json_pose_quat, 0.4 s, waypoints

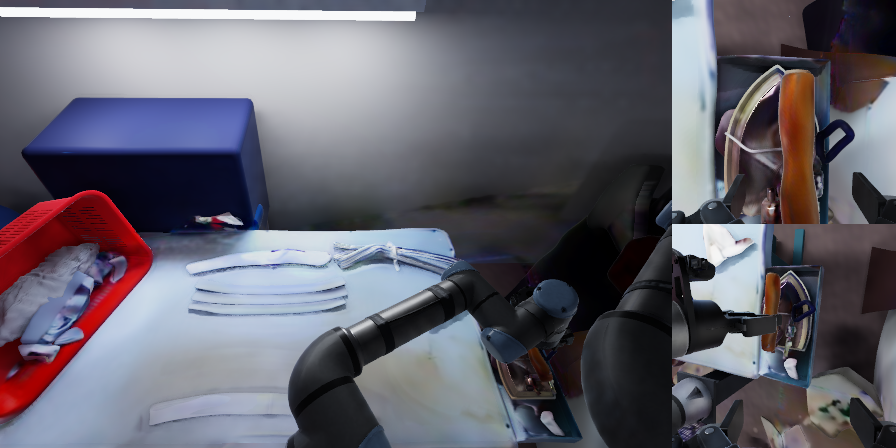R 254 -742 316, -3 35 -94, 8 -93 -35, 88. L 308 -606 112, 8 -30 -95, 0 -95 30, 88. Camera -86 -64 998, 69 -3 -72, -3 -100 2
{"right": {"position": [0.254, -0.742, 0.316], "rotation": [0.176, -0.983, -0.044, 0.008], "gripper": 0.088}, "left": {"position": [0.308, -0.606, 0.112], "rotation": [0.152, 0.988, 0.008, 0.040], "gripper": 0.088}}

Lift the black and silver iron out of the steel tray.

{"left": {"position": [0.309, -0.613, 0.093], "rotation": [0.153, 0.987, 0.008, 0.040]}}
